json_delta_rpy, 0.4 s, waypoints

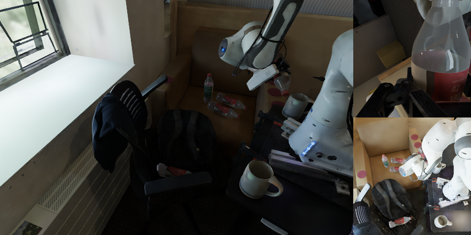R 191 -260 146, -63 -65 -42, 57 -2 -82, 62. Camera 119 683 588, 43 -63 -65, -82 -57 1

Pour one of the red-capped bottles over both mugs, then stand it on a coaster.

{"arm": {"position": {"x": -54.3, "y": -74.3, "z": 16.8}, "rotation": {"roll": -2.1, "pitch": 10.0, "yaw": -3.9}, "grip": 0.25}}
